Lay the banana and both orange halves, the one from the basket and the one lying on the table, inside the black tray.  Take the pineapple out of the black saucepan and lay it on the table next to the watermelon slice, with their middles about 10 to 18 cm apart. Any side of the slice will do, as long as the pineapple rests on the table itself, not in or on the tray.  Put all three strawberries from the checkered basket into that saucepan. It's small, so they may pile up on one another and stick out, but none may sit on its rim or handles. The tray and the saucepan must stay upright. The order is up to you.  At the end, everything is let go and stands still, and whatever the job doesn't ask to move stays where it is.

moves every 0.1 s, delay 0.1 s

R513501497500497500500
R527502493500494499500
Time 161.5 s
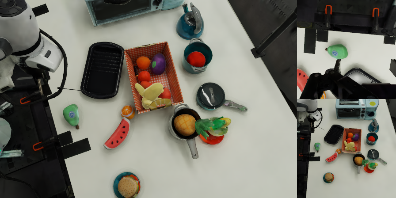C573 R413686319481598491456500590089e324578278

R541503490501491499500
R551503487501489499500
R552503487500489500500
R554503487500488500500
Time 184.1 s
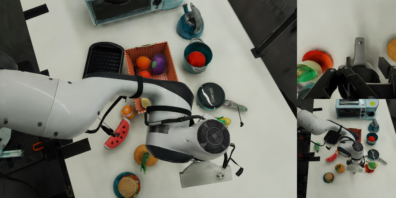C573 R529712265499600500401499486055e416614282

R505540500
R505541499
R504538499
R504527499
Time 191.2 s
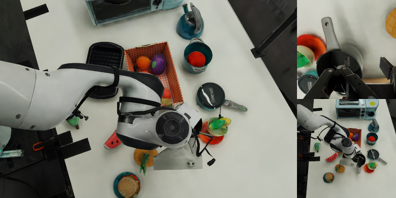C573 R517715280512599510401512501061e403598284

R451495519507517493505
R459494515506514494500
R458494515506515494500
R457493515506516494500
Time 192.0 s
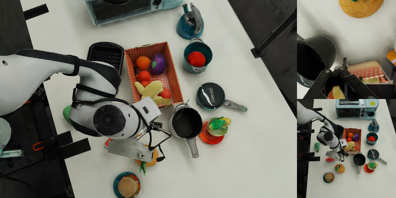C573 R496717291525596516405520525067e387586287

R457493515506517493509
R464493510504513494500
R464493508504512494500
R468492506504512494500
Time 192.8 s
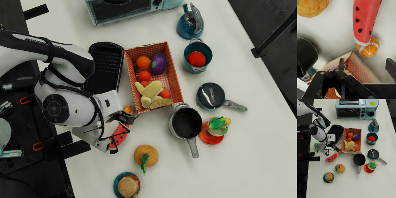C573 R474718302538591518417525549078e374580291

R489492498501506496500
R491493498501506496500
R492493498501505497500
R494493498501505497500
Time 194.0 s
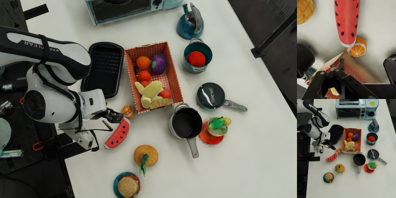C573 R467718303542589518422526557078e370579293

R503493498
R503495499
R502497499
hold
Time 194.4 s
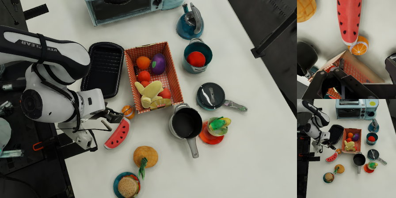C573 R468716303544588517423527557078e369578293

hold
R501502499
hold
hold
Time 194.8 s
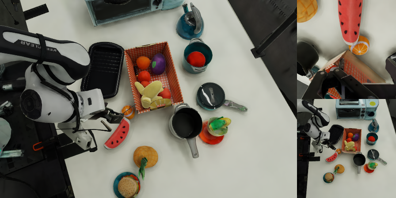C573 R468716303544588517423528558078e369578293

hold
hold
hold
hold
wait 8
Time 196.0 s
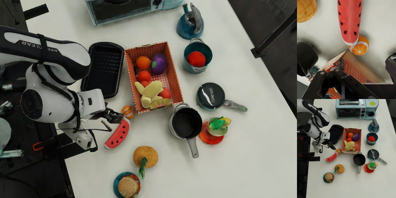C573 R468716303544588517423527558078e370579293

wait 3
R500500500496502502500
R502500503493503502500
R503502507490506502500
R499503509490506504500
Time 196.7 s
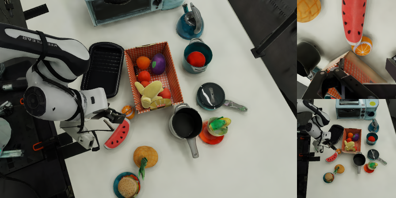C573 R470715302544589513423529557078e371579294

R497509513493506502500
R495508509494506503500
R492504506492507505500
R495504509487509507500e476508568
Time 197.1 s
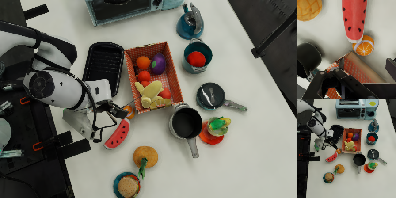C573 R472717305543590505426532558078e373580297

R500510511487508507495e485512570
R505516515487507506495e494517572
R515522513488506504500e508521565
R524528510489505501500e523526554
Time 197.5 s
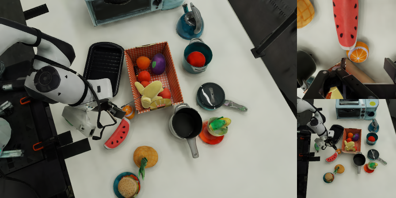C573 R470722306538592500426531559073e374582304

R525533505491504500500
R519540496494504501500
R515540491497503502500
R513536492499503502500
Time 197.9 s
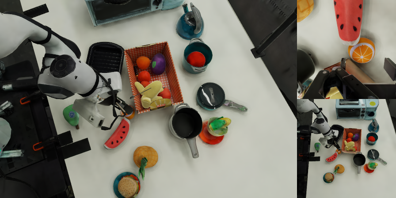C573 R477731308538592491427536558073e381589316

R509526496
R506518500
R503511504
R500507506
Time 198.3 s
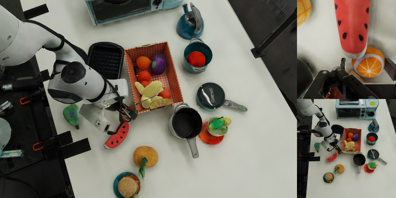C573 R479737305537592489428536559073e388593317

R498504506
R498503505
R497503504
R497503504
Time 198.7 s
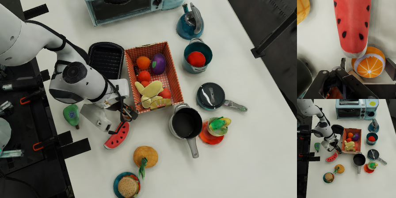C573 R480738306537592489428536559073e389594317

R498502503
R498501501
R498500500
R498500500501500500460
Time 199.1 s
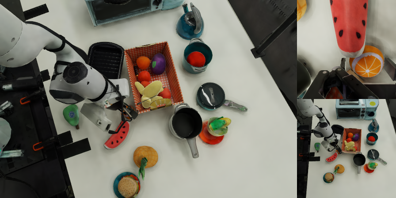C573 R480738307537592490428535560073e390594316

R498500500500500500460
R498499500500499500460
R498499500500499500460
R498499500500500500460
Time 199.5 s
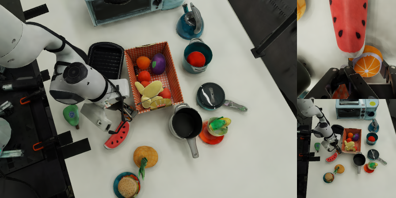C573 R480739307537592490428535560049e390594316

R498499500500500500460
R498499500500500500460
R498499500
R498499500
R498499500
R498499500
R494495500
R491490500
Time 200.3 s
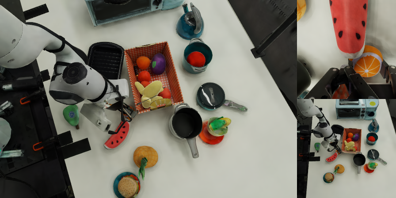C573 R479739306537592490428535560049e389593316

R485474502
R482460505
R481453509
R480453514503500501490
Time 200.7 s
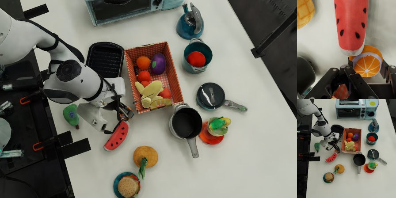C573 R477732305538591488428538559049e383590317

R484468512504500502490
R489483508503500502490
R495493503
R500496500
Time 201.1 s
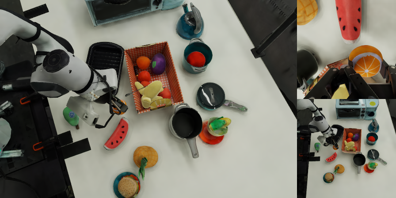C573 R472723308538592490428536559049e372585317

R503496501
R504496503
R504496504
R504496504
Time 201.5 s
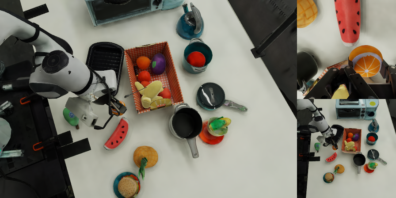C573 R472723307537592490428536559049e371584317

R504497503
R504498502
R502499501
hold
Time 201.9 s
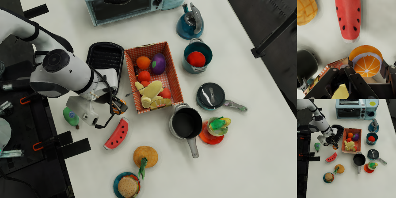C573 R473722309537592491428535560049e371584316

hold
hold
R489502507501502503490
R478503515502505506490
R469502525503507509490
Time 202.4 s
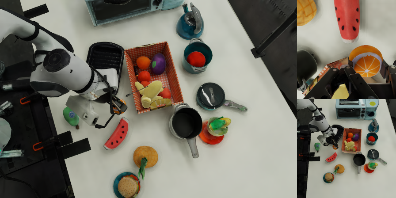C573 R471722309535593491428533561049e370584317

R464501531504508510490
R461500533504508511490
R472500522502506508490
R472501520502507508490
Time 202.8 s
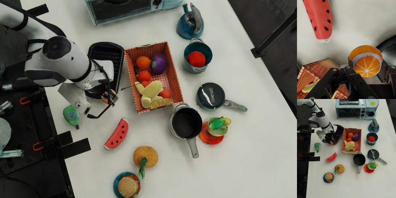C573 R461722319524597494429522567049e363583318

R471502520502508508490
R468502523503509510490
R475501520503507507490e490497497
R475505523503507507490
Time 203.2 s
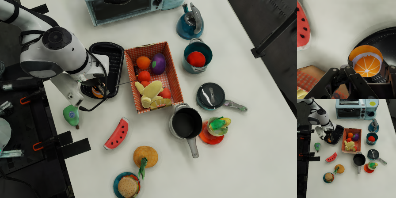C573 R451723327512599495433511573049e358582318

R475507525504508508490
R474509526505508509490
R482506522504507506490
R491511517504505504490
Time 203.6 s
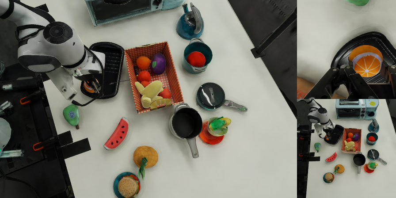C573 R442726333502600497437504577049e357582318

R498515512503504502490
R502518507503504501490
R505517504502503500490
R508513500
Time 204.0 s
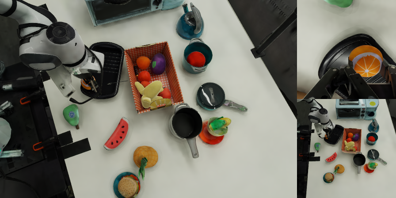C573 R440730336498600500440499580049e359583319

R509512498
R509512497
R509514497499499497490
R509515496499499497490
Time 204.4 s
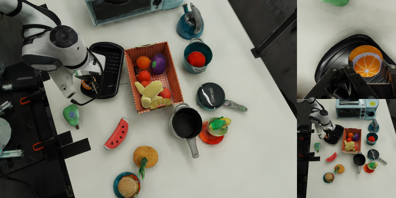C573 R439732337497600501440497580049e361584321

R510514495498499497490
R510512495498500497490
R510511495498500496490
R509509496498500496515
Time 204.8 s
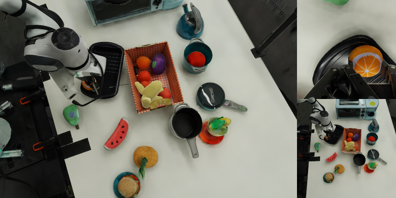C573 R440734337497600501440497580049e362585323

R508508496498500497515
R508506495498500497515
R509506495499500497509
R508506495499500497500
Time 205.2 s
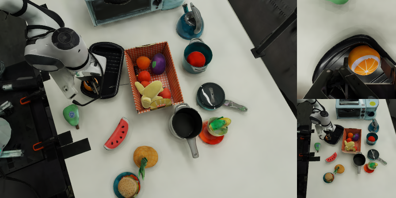C573 R440735337497600501440498580064e363586324

R508506496499500497500
R507505496
R505504497
R503502498
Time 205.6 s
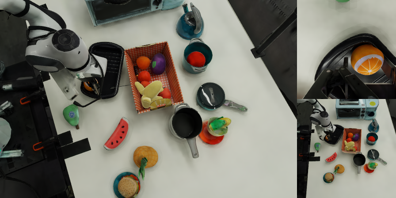C573 R441736336499600501440499580064e363586325

hold
hold
hold
hold
